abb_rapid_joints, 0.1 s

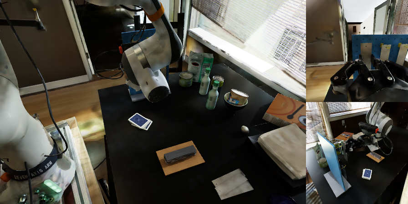R joints 4 11 -1 -147 106 97 22, 458 269 308, 25 97 -1, 97 -25 1, 31. Camera 160 -400 626, 37 66 -65, 86 -51 -2
MoveAbsJ [4.1,10.8,-1.2,-147.1,105.8,97.2,21.6], vmax, fine, tool0;
g_MoveTo 31.3;

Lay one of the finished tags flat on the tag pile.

MoveAbsJ [3.2,10.2,-2.0,-147.8,103.5,95.6,22.7], vmax, fine, tool0;
g_MoveTo 21.5;
